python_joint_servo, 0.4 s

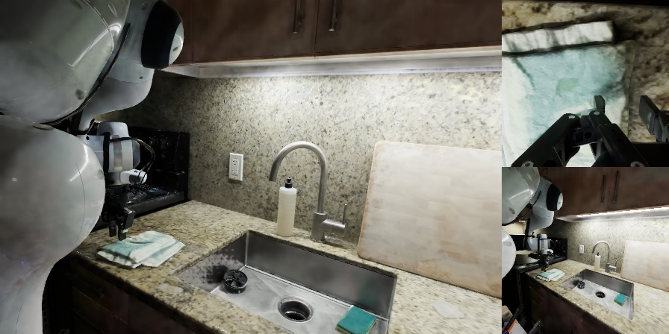R joints 19 38 27 -109 -28 142 62, 448 437 42, 1 0 -100, -2 100 0, 40. Camera -65 -314 431, 86 49 -18, 50 -86 6
arm.servo_j([0.323, 0.661, 0.467, -1.909, -0.487, 2.480, 1.091])
arm.gripper.move(0.040)

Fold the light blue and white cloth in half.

arm.servo_j([0.359, 0.734, 0.432, -1.868, -0.511, 2.512, 1.114])
